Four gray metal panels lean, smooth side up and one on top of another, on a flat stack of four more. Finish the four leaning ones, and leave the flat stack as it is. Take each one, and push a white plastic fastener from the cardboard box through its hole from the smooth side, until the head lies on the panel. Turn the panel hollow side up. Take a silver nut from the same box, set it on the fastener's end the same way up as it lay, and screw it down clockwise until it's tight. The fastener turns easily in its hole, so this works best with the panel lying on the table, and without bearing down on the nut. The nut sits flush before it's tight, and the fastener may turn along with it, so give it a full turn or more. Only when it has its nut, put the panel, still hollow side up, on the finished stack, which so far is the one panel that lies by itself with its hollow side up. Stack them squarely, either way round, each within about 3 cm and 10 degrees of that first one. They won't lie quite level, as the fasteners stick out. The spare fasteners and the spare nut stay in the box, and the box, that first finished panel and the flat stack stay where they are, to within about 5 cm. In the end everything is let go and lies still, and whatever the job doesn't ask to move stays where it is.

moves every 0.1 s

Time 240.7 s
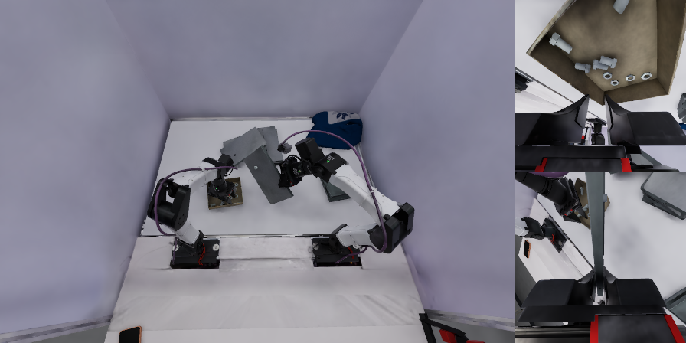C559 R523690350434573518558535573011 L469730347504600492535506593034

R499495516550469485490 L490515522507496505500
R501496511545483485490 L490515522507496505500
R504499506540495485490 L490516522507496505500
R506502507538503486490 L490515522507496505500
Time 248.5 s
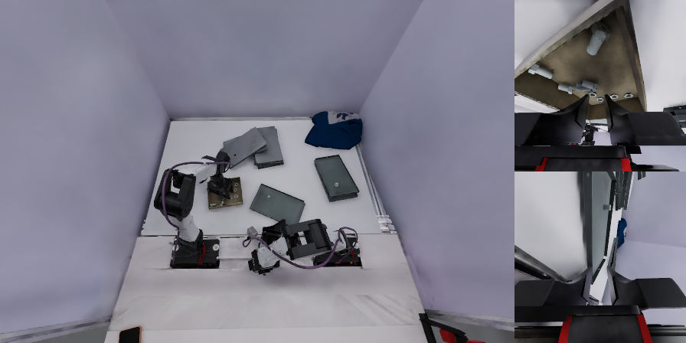C559 R528732322508534594509406533032 L465738357502600495530504595034

R506512490492507501500 L495505509503500503500
R506511492493506501500 L495505509503500503500
R505508494495505500500 L495505509503500503500
R504506495496503500500 L495505509503500503500
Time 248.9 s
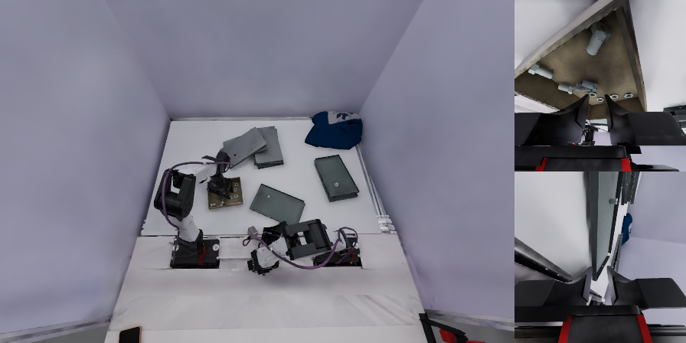C559 R530734321513539591511408537032 L465738357502600495530504595034

R502504497498502500500 L495505509503500503500
R501502499 L495505509503500503500
L495505509503500503500
L495505509503499503500
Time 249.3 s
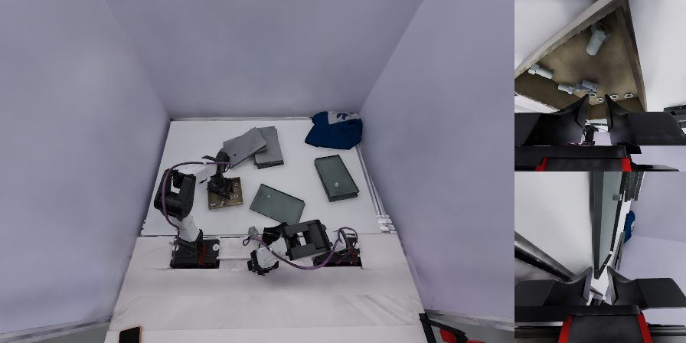C559 R530735320514540590512409539032 L465738357502600495530504595034

L495505509503499503500
L495504509503499503500
L495504509503499503500
L495504509503499503500
L495504509503499503500
L495505509503499503500
L495504509503499503500
L495504509503499503500
L495505509503499503500
L495504509503499503500
L495504509503499503500
L495504509503499503500
R502487501499496501500 L495499509505499502500
R506474502498492502500 L495495509507499502500
R513469503495486503489 L495495509507499502500
R518468503494481504489 L495495509507499502500
R518477503493478504484 L495495509506499502500
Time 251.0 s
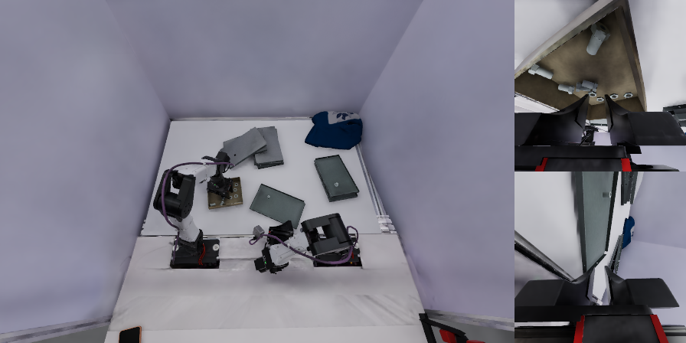C559 R535728321503545589512411544021 L465738357502600496530503595034

R517486503493477503491 L496495509506499502500
R515495503493477502489 L497498506504500502500
R512499502494478502494 L498500504503501502500
R507502501495481502500 L499502502502501502500
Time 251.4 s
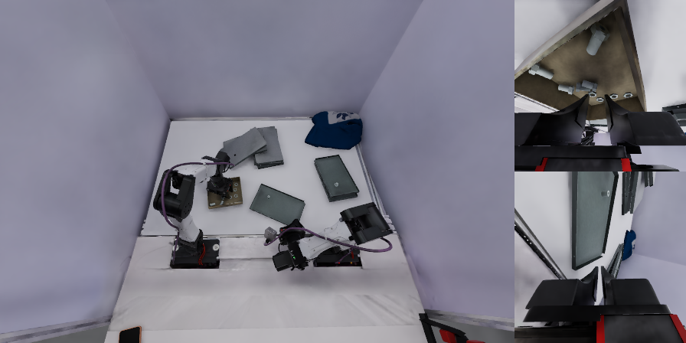C559 R542724322483551585506415552006 L465738357502600497530502595034

R504506500496485501493 L500503500
R502509499497488500494 L500503499
R502511498497490499500 L500504499501501502500
R503512498497491500500 L499505498
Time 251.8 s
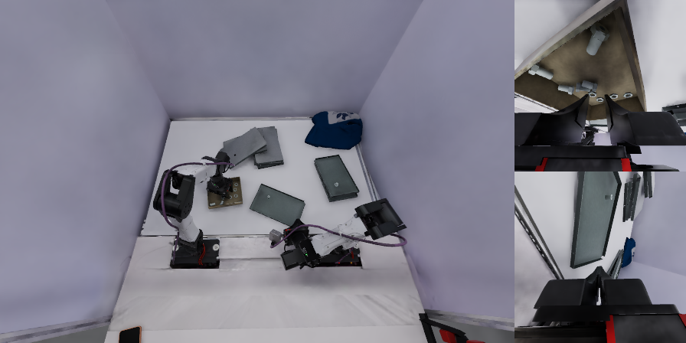C559 R544725323474551582501415553000 L465738357502600498530502595034

R503512498496492500500 L499506497500501502500
R504512498496492501500 L500507497
R501510497496494501500 L500507497
R500508496496495500500 L499507497
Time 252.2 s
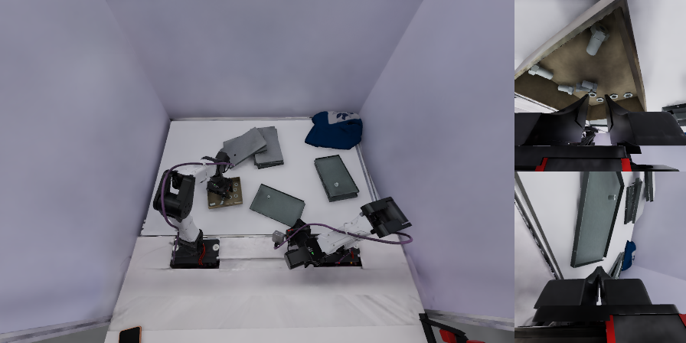C559 R545727323470552580499416554000 L465738357502600498530502595034

R499507496496496500500 L499507497
R500507496497497499500 L499507497
R500507496497497500500 L499507497
R501507497497498499500 L500507497
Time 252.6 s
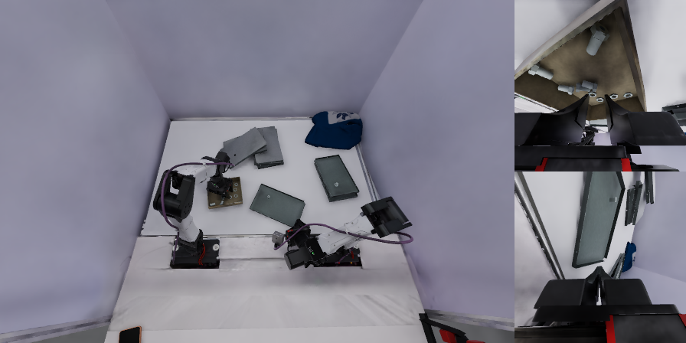C559 R544728323469552579498416555000 L465738357502600498530502595034

R501506498497498499500 L500507497
R500503498 L499507497
L499507497
L499507497
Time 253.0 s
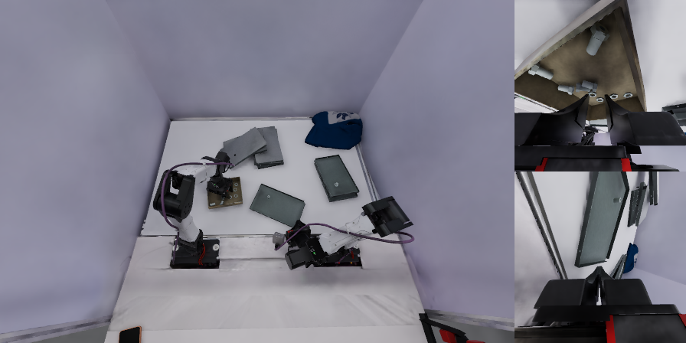C559 R545729322468555577497418557000 L465738357502600498530502595034

L500507497
L500507497
L499507497
R499504500501501501500 L499502497501501502500
R497507500 L500497497503501501500
R497511500 L500497497503501501500
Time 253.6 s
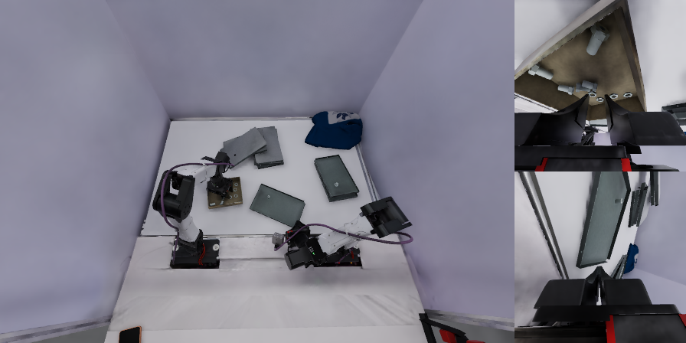C559 R544730322468555577496418557000 L465738357502600499530501595034

R497512501501502501500 L500497497502501501500
R498512501 L500498497
R498511501 L500498497
R499510501 L501500495500502502500
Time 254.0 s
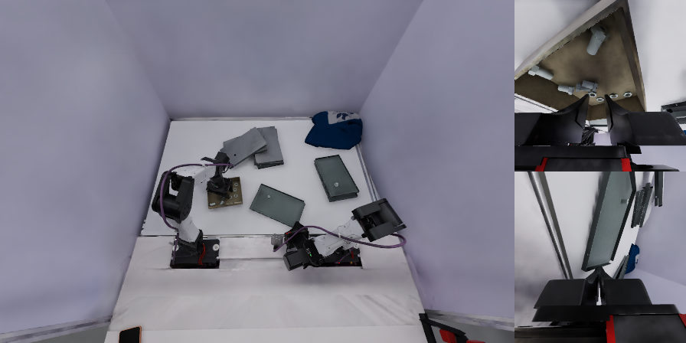C559 R544734321469555577495418557000 L465737357502600500530500595034

R499509501501502502500 L502503493499503502500
R499508501501502502500 L502504492498503502500
R500508502501502502500 L503506490497503502500
R501507502501502503500 L504508488496503502500
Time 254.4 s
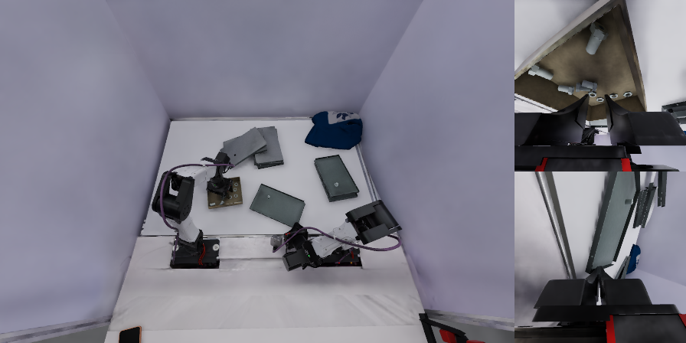C559 R543736321469555577495418556000 L465737357501600500531499595034

R501507502500502503500 L504510486495504502500
R500505502501502503500 L504510486495503502500
R501504502 L504510486494503501500
R502504501 L504510486494503501500
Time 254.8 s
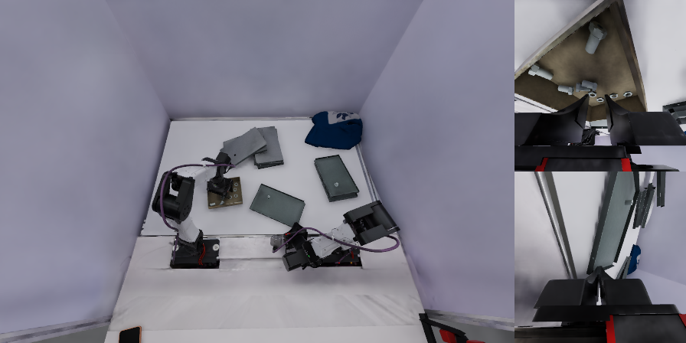C559 R543737322468554578497417556000 L465737357500600501532499595034

R502503501 L504510486494503501500
R503503501 L504510486494503501500
R503503501 L504510486494502501500
R503503501 L504510486494502501500
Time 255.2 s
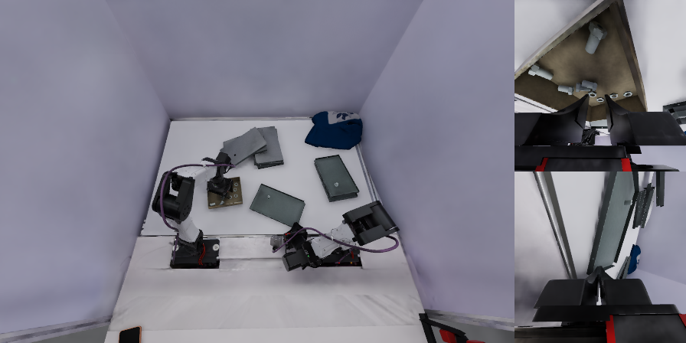C559 R543737322468553578498417555000 L465737357500600501532499595034

R503503501 L504510486494502501500
R503503501 L504510486494502501500
R503503500 L504510486494502501500
R503503500 L504510486494502501500
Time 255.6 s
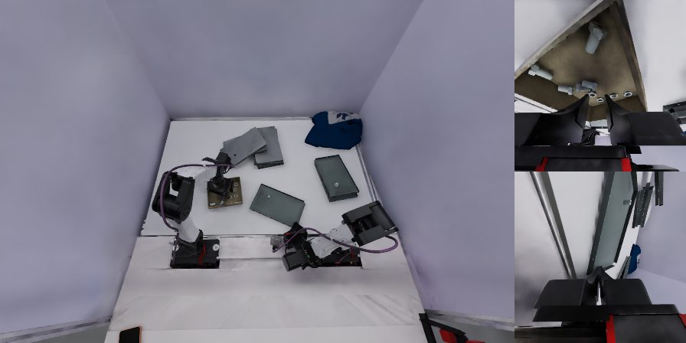C559 R543737322467552579499416555000 L465738357500600501532499595034

R503503499 L504510486494502501500
R503503500 L504510486494502501466
R503503500 L504510486494502501466
R503503500 L505509491496502500478
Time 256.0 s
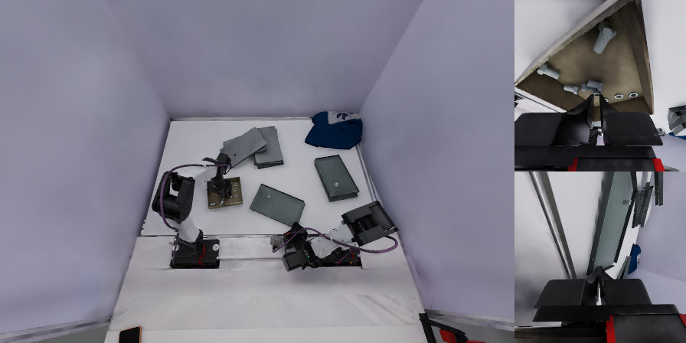C559 R543737322467552579499416555000 L464738355498600498533503594013

R503503499 L507509495498501499488
R503503499 L507509495498501499488
R503503499 L507509495498501499488
R503503500 L507492495
R503502500 L508476495
R503503500 L518465496498502499490
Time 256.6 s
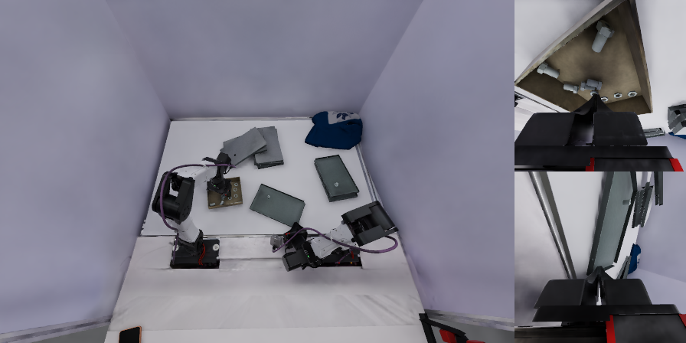C559 R543737322467552579500416555000 L465736355497600498534503594001

R503503499 L528456496498503499500
R503502499 L540459496498503498500
R503502499 L545467492497502498500
R503502500 L500500500500500500500
